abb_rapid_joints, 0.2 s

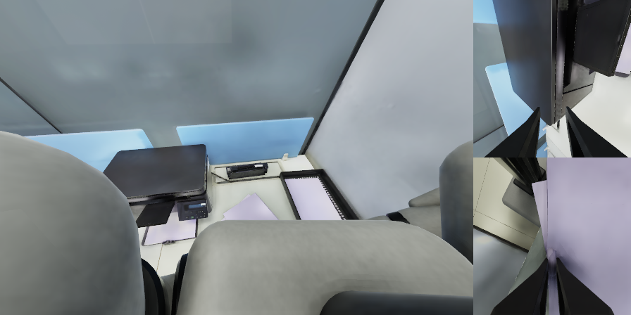R joints -38 58 -108 -114 -30 27 -27, 150 -136 17, -12 17 -98, 82 57 -1, 10. L joints -80 131 -114 -121 -21 -8 1, 222 439 314, 72 10 -69, -68 -10 -73, 32. Torso joints 709. Base. Camera 62 62 692, 69 0 -72, 0 -100 0
T_ROB_R: MoveAbsJ [-37.9,57.8,-108.5,-113.5,-29.8,27.4,-27.5], vmax, fine, tool0;
T_ROB_R: g_MoveTo 9.8;
T_ROB_L: MoveAbsJ [-80.1,131.2,-113.7,-120.7,-21.4,-8.1,1.3], vmax, fine, tool0;
T_ROB_L: g_MoveTo 32.4;
Set_torso [709.3];
Set_base [0.0,0.0,0.0];

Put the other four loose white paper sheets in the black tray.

T_ROB_R: MoveAbsJ [-39.1,58.8,-109.0,-115.0,-29.8,27.4,-28.0], vmax, fine, tool0;
T_ROB_R: g_MoveTo 0.0;
T_ROB_L: g_MoveTo 32.1;
